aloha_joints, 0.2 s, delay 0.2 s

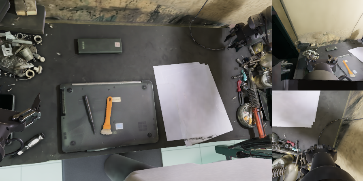R joints 30 39 -109 64 18 9 -49, 501 -457 41, 0 0 -100, 96 29 0, 32. L joints 118 -69 -71 -135 -23 32 32, 290 332 230, 77 -22 -60, -27 -96 0, 89. Camera 154 201 846, 19 -26 -95, -10 -96 25
[2.052, -1.204, -1.247, -2.364, -0.401, 0.565, 0.552, 1.00, 0.515, 0.673, -1.899, 1.111, 0.317, 0.161, -0.849, 0.35]

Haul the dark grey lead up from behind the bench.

[2.052, -1.204, -1.247, -2.364, -0.401, 0.565, 0.552, 1.00, 0.501, 0.678, -1.902, 1.101, 0.307, 0.176, -0.836, 0.35]
